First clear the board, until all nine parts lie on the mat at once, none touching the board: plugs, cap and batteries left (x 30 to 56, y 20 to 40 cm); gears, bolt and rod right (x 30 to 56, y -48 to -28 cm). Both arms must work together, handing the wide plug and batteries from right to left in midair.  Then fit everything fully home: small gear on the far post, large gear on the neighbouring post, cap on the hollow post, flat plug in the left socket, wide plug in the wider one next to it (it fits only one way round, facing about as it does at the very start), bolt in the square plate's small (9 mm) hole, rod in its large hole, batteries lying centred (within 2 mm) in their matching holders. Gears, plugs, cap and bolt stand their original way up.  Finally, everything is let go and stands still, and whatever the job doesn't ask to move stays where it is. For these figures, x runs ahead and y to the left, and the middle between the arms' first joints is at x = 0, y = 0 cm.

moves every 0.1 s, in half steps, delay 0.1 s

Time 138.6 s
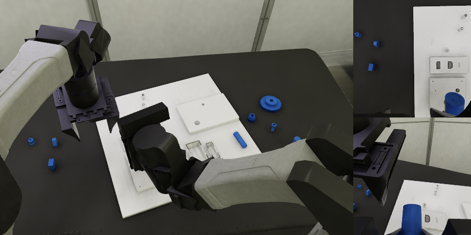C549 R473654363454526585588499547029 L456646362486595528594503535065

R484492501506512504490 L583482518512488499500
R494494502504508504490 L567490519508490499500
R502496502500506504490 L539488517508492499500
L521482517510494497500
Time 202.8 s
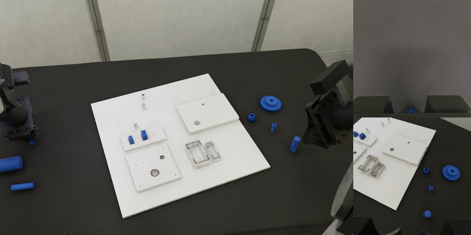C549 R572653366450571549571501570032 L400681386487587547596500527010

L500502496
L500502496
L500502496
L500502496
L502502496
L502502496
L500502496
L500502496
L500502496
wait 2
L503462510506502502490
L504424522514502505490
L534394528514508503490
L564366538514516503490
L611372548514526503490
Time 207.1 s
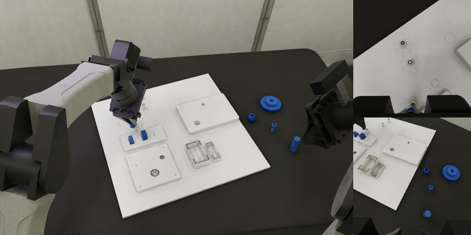C549 R572653366450571549571501570032 L469675396512589545596501472010

L509490511
L502500494
L488518477490498503490
L481520479490496503490
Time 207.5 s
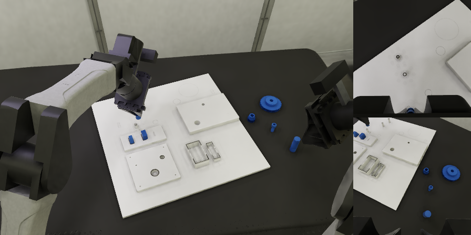C549 R572653366450571549571501570032 L473671400516585550595500470010

L481520481490496503490
L483518483492496503490
L489516487494498504490
L491510491
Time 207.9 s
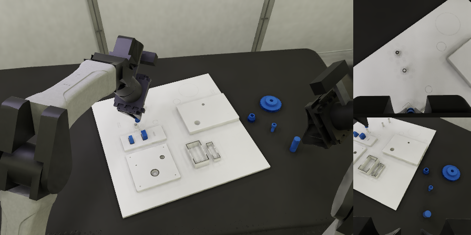C549 R572653366450571549571501570032 L472673398515587548595500470010

L492502497
L494500500
L496498502
L496498502
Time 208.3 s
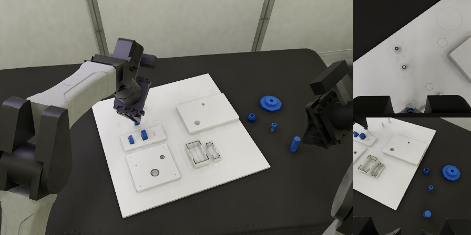C549 R572653366450571549571501570032 L472674397515587546595500470010

L492498501
L490500503502496500490
L490500503
L492496503
L494494506
L494494506
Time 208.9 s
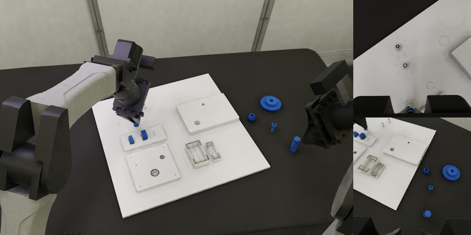C549 R572653366450571549571501570032 L471675397514588546596500471010

L494494506
L494494506
L494494506
L496494504
L496494504
L496494504
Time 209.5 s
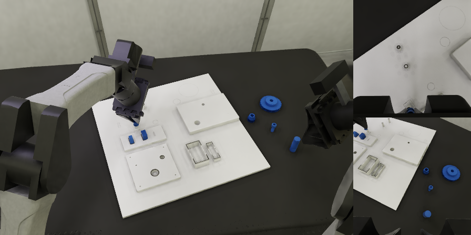C549 R572653366450571549571501570032 L471675397514587546596499472010

L496494502
L498494502
L500494502
L500494500
L502494500
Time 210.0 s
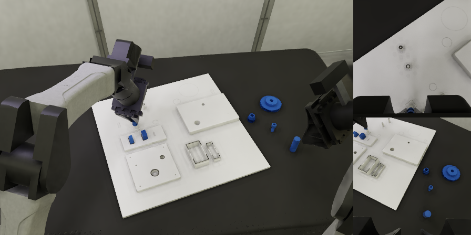C549 R572653366450571549571501570032 L470675398513587547596500472010

L502494500
L502494500
L504494500
L504494500
L506498500
L508500499
L508502499
L508506499
L508510499498502500490
L508512499
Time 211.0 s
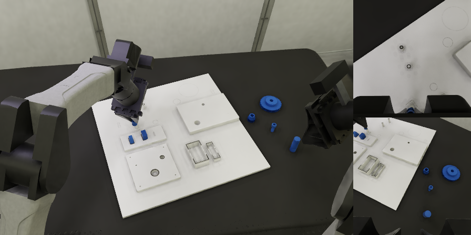C549 R572653366450571549571501570032 L470675398513587547596500472010

L508512499
L508512499
L508512499
L508512499
L508512499
L508512499
L508512499
L506510500
L504510500
L502510500
L502510500
L502510500
L500510502
L500510502
L502510500
L500510502
L500508502
L500508500
L500506498
L498494496
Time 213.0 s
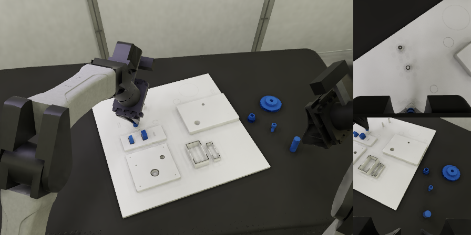C549 R572653366450571549571501570032 L470677398514587547596500472010

L498494496
L498494498
L498494498
L498494498
L498494498
L498494498
L498494498
L498494498
L498494498500500500514
L500492500500500500513
L500490500502500500513
L503488510506500498500
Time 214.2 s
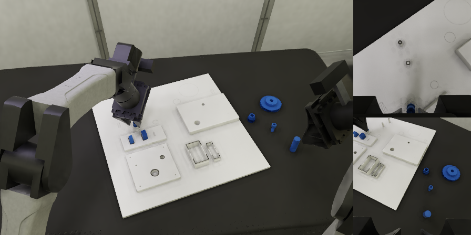C549 R572653366450571549571501570032 L470677396513589544596500472026

L503488512506500498500
L505488512506500496500
L505468514510500497500
L507452515512500495500
L505434510512500495500
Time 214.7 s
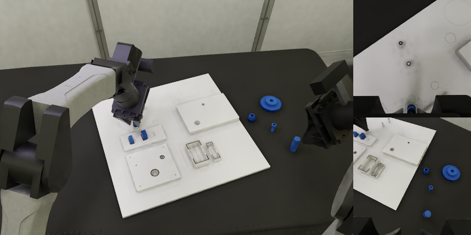C549 R572653366450571549571501570032 L470677397512589545596500473023

L503416508514500495500
L496376502520500493500
L490340499529498492500
L450362467524490494505
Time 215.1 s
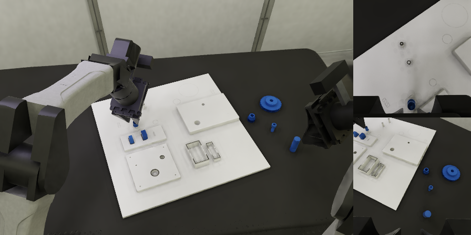C549 R572653366450571549571501570032 L469671396513588547596500473023

L410408432514482495505
L372472403504476498515
L357514398500472500512
L359528392498472502514
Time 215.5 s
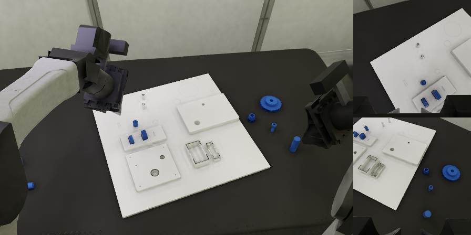C549 R572653366450571549571501570032 L456656386511582556598500481038

L367518393500474500508
L371508397504476500515
L371506399506478500509
L377520397502480500516
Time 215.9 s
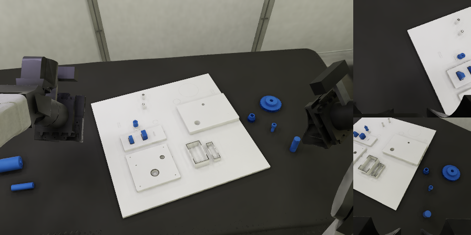C549 R572653366450571549571501570032 L432661368500583556600501499057

L381536396498482498509
L402548409498488498505
L421552424500492498500
L454544447
